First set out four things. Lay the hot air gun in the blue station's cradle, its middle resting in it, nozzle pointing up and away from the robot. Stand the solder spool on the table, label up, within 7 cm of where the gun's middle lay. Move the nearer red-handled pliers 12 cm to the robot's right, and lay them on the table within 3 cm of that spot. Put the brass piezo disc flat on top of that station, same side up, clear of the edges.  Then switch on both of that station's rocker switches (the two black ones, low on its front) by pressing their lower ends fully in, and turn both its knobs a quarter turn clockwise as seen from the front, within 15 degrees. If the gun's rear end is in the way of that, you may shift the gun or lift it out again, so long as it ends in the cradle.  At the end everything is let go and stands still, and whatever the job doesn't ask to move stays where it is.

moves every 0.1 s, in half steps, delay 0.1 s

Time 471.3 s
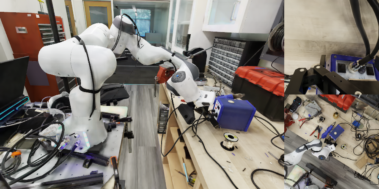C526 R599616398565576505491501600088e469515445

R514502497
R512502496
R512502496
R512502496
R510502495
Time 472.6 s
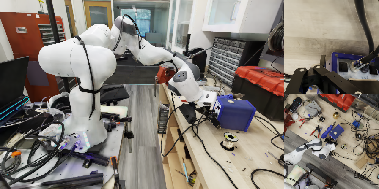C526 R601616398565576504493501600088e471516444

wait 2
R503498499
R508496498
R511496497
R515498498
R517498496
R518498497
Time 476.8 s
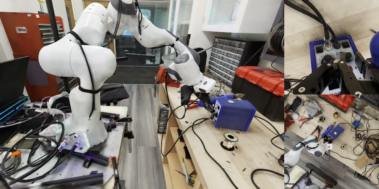C526 R599601408561579505521478595026e471492436

R492516505
R491516504
R491514504
R491514504
R491514504
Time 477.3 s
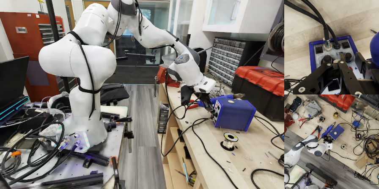C526 R599602408561579505521479595026e471492436

R493510503
R494506501
R496502500
hold
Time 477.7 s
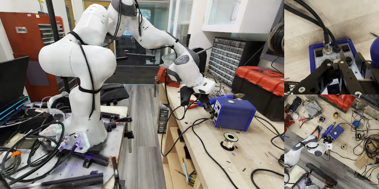C526 R599603408560580505521479596026e471493436

hold
hold
hold
hold
hold
R499496502
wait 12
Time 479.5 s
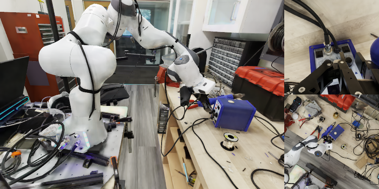C526 R598603408559580505521478595026e470493436

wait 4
R501500498498500499474
R501500498498500499474
R501500498498500499477
R502500501498500499486
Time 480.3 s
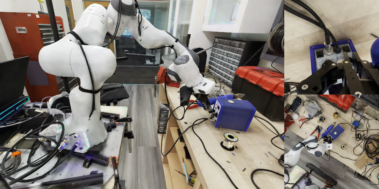C526 R598603408559580505521478595013e470493436

R502500501498500499487
R502500501498500499487
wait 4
R503500502509502496490
R502498504518502495490
R502498504534502491490
R501498506549500490490
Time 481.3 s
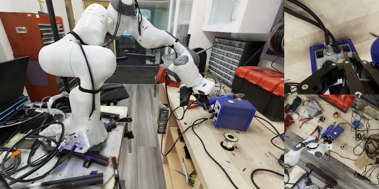C526 R598603408561579509521473594013e471492436

R503498507557500488490
R503498507562498487490
R503500507565498487490
R504500505566498485490
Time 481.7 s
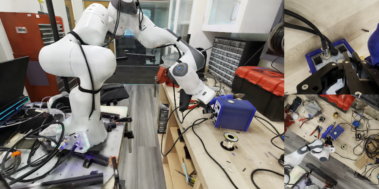C526 R598603408565571526520451585013e473491434

R504500505565498487490
R504502505563498486490
R504502505553500486490
R504502505545500488490e570486445
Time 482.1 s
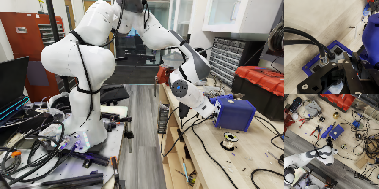C526 R598603409569555547516426565013e480489429

R504504505529500492490e551486456
R503504502518500495490
R503504502509500496490
R503504502507500497490
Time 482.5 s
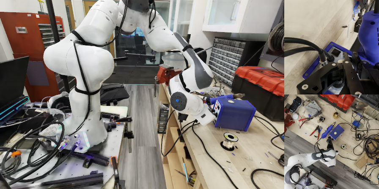C526 R598602409570546554513417554013e486487425

R503504502
R503504502
R503504502
R503504502
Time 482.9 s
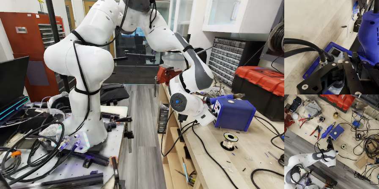C526 R598602409571545554513416553013e487487424

R503504502
R503504502
R502502504501500498514
R501498503501500498513
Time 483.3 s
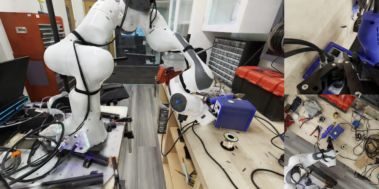C526 R598602409571545554513416553013e487487424

R492494505498500499513
R486486503493502500505e486464482
R480484502476502504500e464452487
R472482499460502508500
